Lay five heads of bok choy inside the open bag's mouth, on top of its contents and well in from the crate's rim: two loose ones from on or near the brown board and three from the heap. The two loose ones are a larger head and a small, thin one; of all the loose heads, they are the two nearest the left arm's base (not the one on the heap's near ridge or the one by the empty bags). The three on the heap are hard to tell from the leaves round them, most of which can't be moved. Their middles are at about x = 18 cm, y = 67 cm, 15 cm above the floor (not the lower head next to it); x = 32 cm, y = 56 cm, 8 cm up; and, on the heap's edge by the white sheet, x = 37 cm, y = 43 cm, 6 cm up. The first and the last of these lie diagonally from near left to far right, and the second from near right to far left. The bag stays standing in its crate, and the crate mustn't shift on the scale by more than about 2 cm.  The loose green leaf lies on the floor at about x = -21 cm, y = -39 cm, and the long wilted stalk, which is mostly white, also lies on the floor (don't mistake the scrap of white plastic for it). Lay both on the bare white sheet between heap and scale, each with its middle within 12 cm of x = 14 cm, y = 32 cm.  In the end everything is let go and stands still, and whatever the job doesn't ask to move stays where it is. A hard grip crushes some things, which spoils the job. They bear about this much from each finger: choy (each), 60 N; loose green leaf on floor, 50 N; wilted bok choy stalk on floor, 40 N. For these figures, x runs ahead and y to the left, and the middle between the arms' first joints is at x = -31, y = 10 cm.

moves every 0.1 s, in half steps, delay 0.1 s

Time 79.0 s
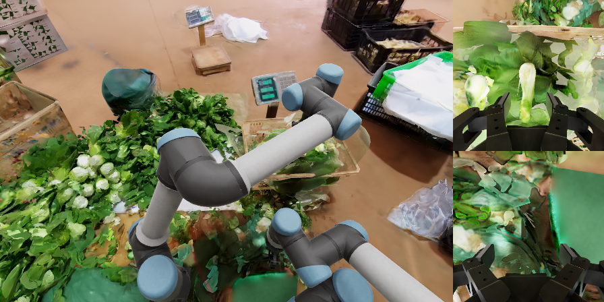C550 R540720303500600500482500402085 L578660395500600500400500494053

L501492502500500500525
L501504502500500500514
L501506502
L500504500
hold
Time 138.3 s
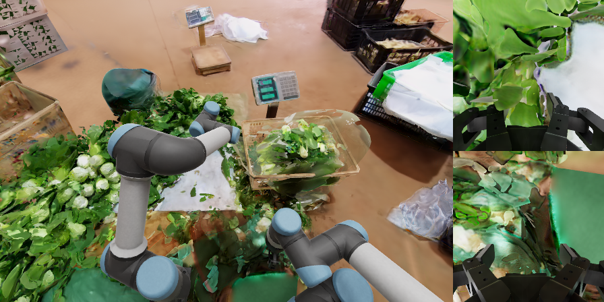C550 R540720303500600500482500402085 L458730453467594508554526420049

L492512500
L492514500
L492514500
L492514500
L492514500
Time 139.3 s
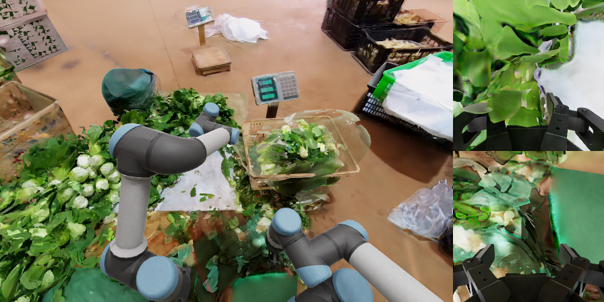C550 R540720303500600500482500402085 L457732453467594508554526420049

L494506500
L494506500
L496504501
hold
hold
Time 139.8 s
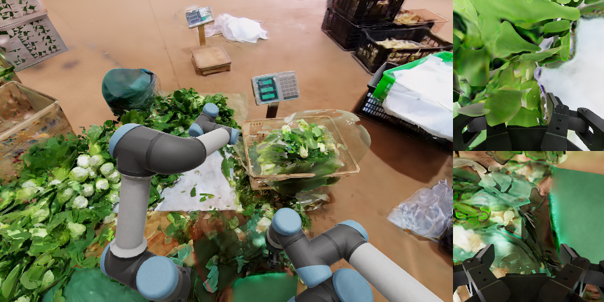C550 R540720303500600500482500402085 L457733453467594508554526420049

hold
L500504500501500502500
L498506499503502503500
L498508499507502506500
L498506499505502503500
L500502500505500503500
L502502499505502503500
L502502499507502506500
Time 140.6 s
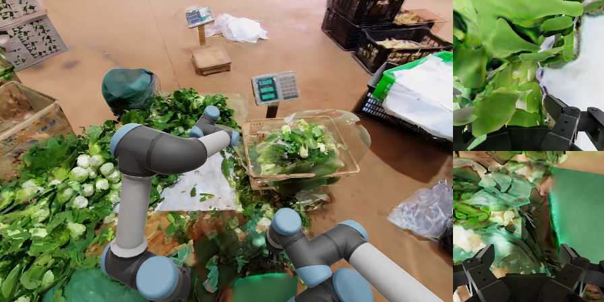C550 R540720303500600500482500402085 L456734453464593512552530420049

L502500499505502503500
hold
L504498499
L504496499
L504496499
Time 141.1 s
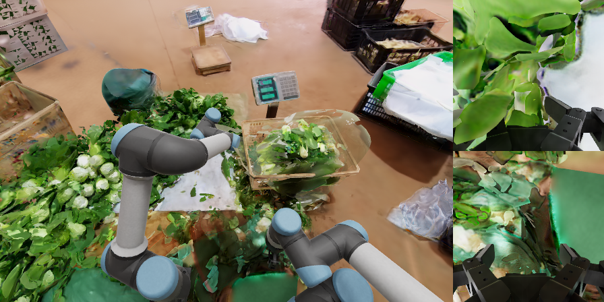C550 R540720303500600500482500402085 L456735453462592514551533421049

hold
hold
hold
L502492499491498494500
L504484499485496488500
L502486501481494487500
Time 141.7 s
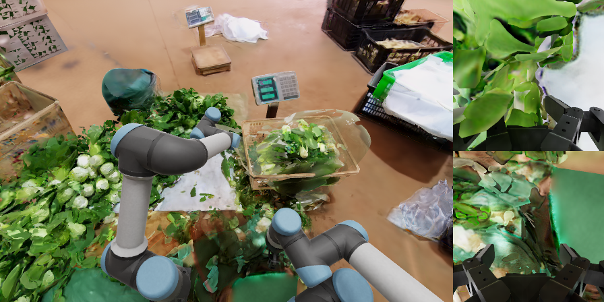C550 R540720303500600500482500402085 L457733453466593510553528420049

L499496504483496487500
L495504505484496490500
L495504505490496491500
L495506503489496493500
L495506503488496491500
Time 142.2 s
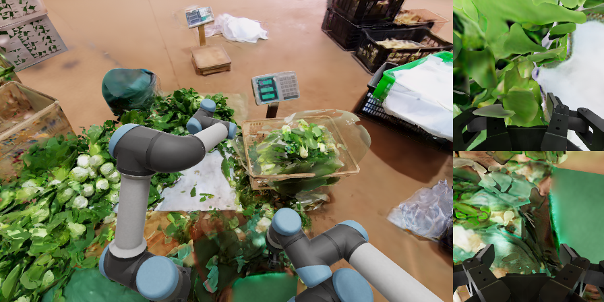C550 R540720303500600500482500402085 L457732453473596499557516419049

L495506505484496490500
L493506504489496493500
L495504503
L496504501
L496504501500500500460
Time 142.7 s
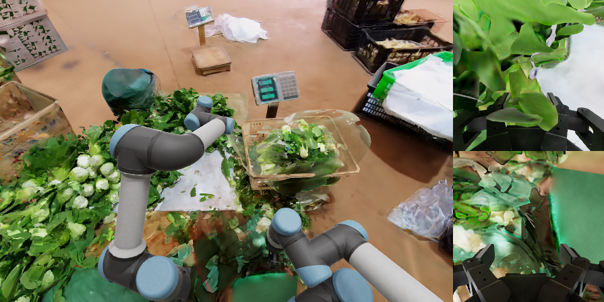C550 R540720303500600500482500402085 L457733454478597492559507420049

L495504503500500500460
L495502503500500500460
L498500501500500500466
L496502499500500500467
L498502499500500500467
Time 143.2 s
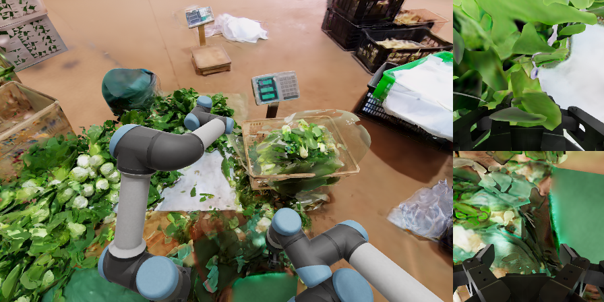C550 R540720303500600500482500402085 L456733454478597492559507420033

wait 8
L498496499
L500492500
L500488500
L501486502
L501488502
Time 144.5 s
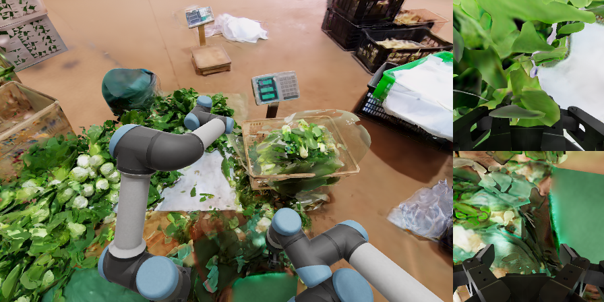C550 R540720303500600500482500402085 L456732454478597492559506420033

L503490505
L503492503
L501492502
L501494502
L501492502
L501494502
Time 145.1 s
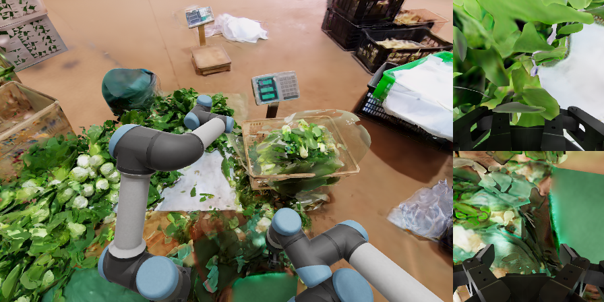C550 R540720303500600500482500402085 L456732454478597492559507420033

hold
hold
hold
L500488500
L500476500
L502466501
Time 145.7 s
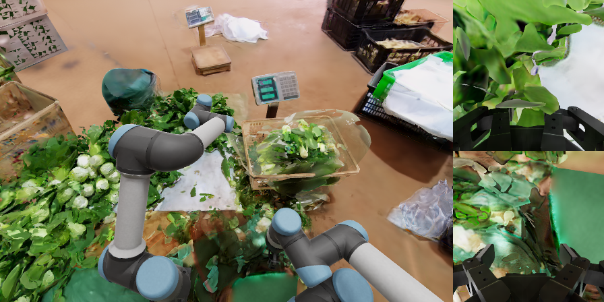C550 R540720303500600500482500402085 L456730454478597492559507420033

L502464501
L502464501
L500470500
L501482502
L501492502
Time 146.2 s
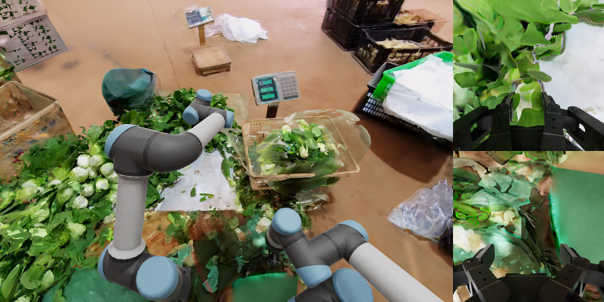C550 R540720303500600500482500402085 L456723454478597492559507420033

hold
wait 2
L509494498500504500490
L529474493499514498490
L560446485496528493490
L591418477494544490490
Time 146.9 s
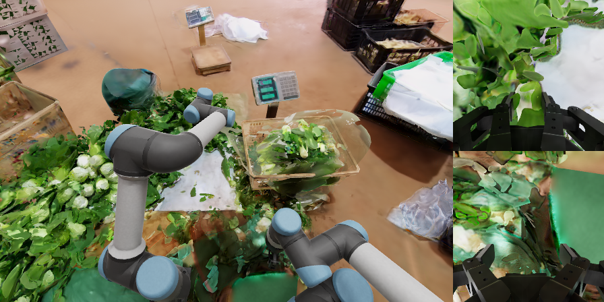C550 R540720303500600500482500402085 L460720453479597493555506417033

L617396465495558488490
L631378450495568486490
L639366436494574484490
L639358422494578484490
L635358412494580484490
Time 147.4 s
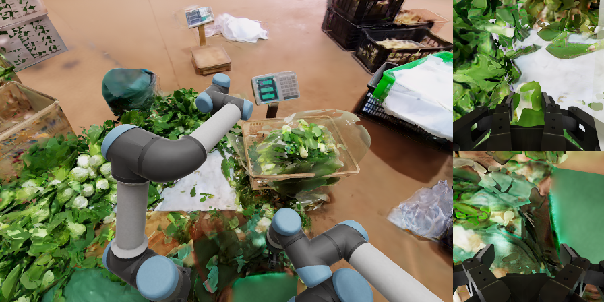C550 R540720303500600500482500402085 L487695443486599496510498401033

L624362403496578484490
L609372403495574486490
L590388406497566487490
L572406416499556489490
L551430433500542492490
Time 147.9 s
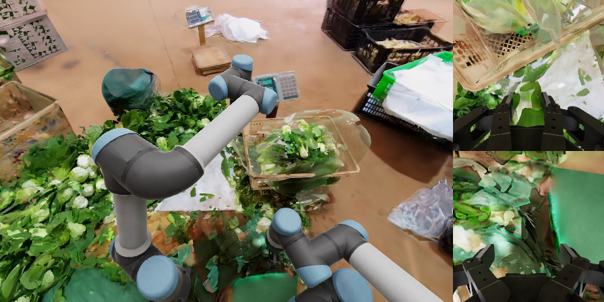C550 R540720303500600500482500402085 L512666422496600498453497412033

L532456457499526496490
L513480481499512498490
L503494495
hold
hold
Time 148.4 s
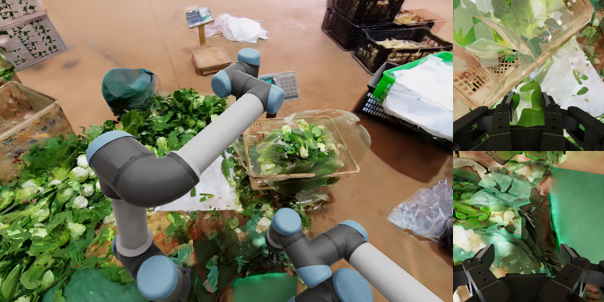C550 R540720303500600500482500402085 L517658415499600498440498420033

hold
L509500498500506500490
L531498492500520500490
L565498480501542498490
L595498470501560498490
L612500460501572498490
L621500452498578499490
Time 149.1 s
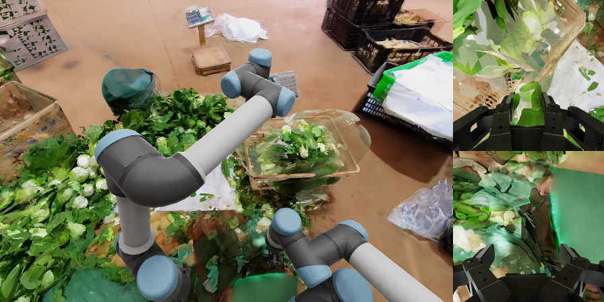C550 R540720303500600500482500402085 L532657410500600499417499444033

L620502447498578499490
L609504449498572499490
L586506457501558498490
L555506471500536500490
L526506486500516500490
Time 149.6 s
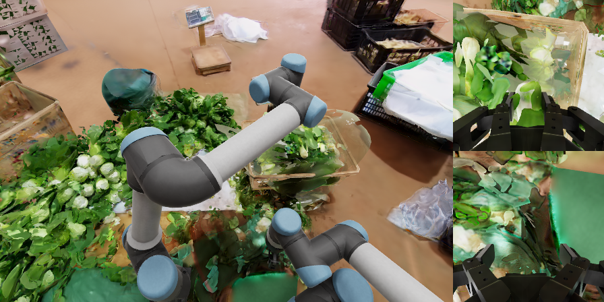C550 R540720303500600500482500402085 L552656400500600499401500489033

L509506496
L502506501
L502504501
L502504501
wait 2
L500514500
L500526500
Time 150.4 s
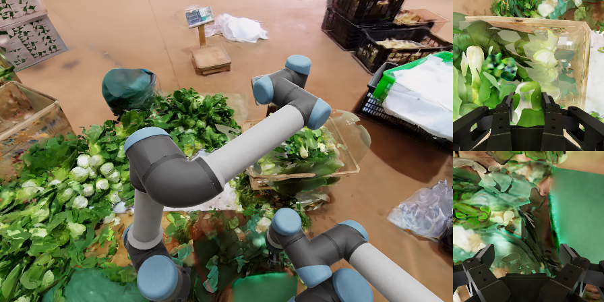C550 R540720303500600500482500402085 L555657399500600498400500494033

L500534500
L500532500
L500528500
L499528498
L499528498
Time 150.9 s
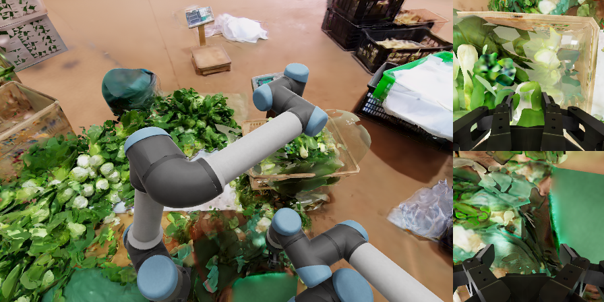C550 R540720303500600500482500402085 L555664399500600498400500494033

L499530498
L498530499
L498528499
L498522499
L498516499
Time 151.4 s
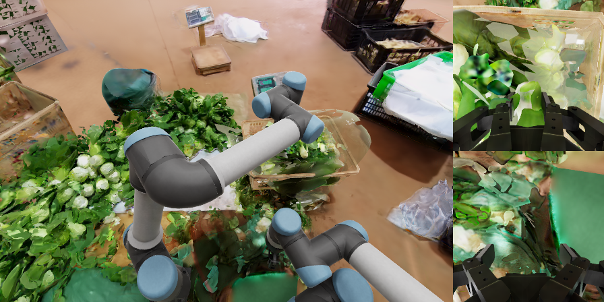C550 R540720303500600500482500402085 L555671399500600498400500494033

L498512499
L498510499
L498506499500500500514
L498502499500500500514
L500500500500500500514
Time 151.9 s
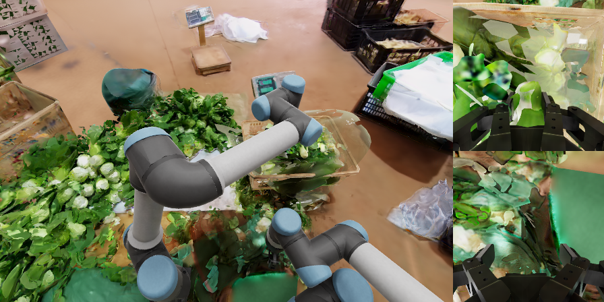C550 R540720303500600500482500402085 L555673399500600498400500494035

L500500500500500500509
hold
hold
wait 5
L500488500
L500476500
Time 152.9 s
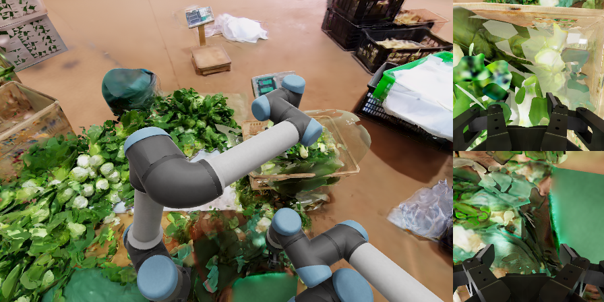C550 R540720303500600500482500402085 L555673399500600498400500494047

L500466500
L500464500
L500464500
L500464500
L500464500
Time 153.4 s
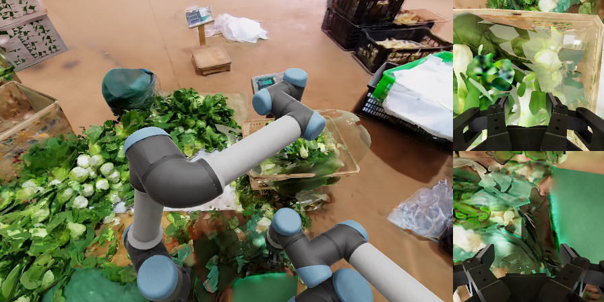C550 R540720303500600500482500402085 L555667399500600498400500494047

L500468500
L500468500
L500468500
L500464500
L500464500
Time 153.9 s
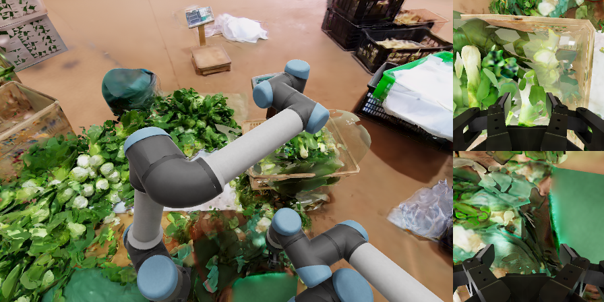C550 R540720303500600500482500402085 L555660399500600498400500494047

L500466500
L501468502
L501470502
L501474502
L500474500500500500538
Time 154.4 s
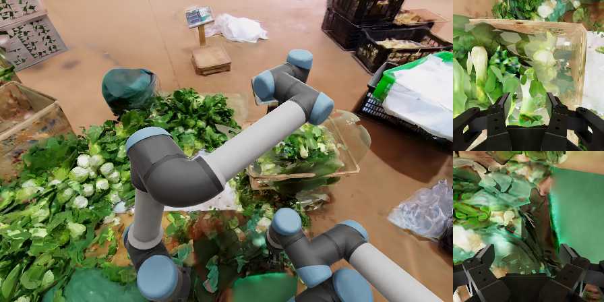C550 R540720303500600500482500402085 L555652399500600498400500494047

L500472500500500500538
L500478500500500500537
L501490502499500502525
L501500502499500502514
hold
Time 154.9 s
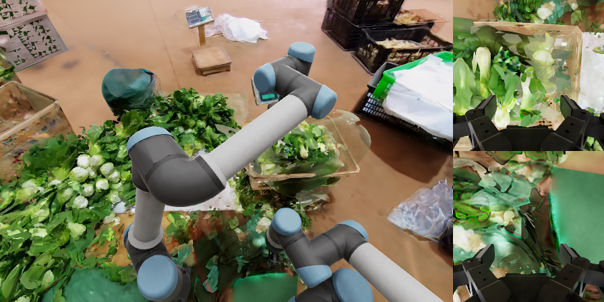C550 R540720303500600500482500402085 L554647399500600499400500494084

hold
hold
hold
hold
hold
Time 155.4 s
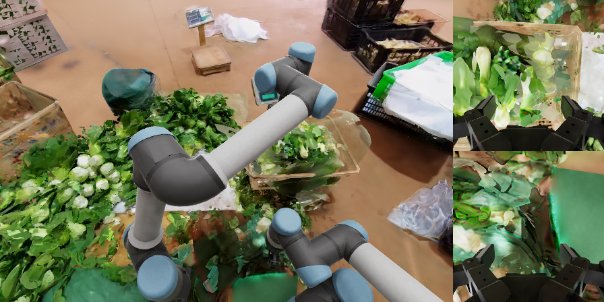C550 R540720303500600500482500402085 L555647399500600498400500494085

hold
hold
hold
hold
hold
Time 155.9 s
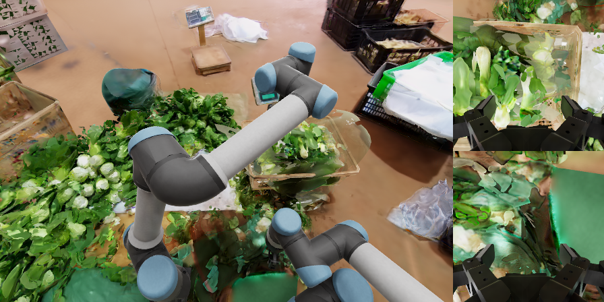C550 R540720303500600500482500402085 L555647399500600498400500494085

hold
hold
hold
hold
hold
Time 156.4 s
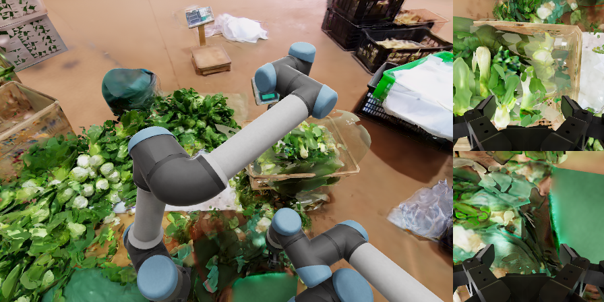C550 R540720303500600500482500402085 L555647399500600498400500494085

done
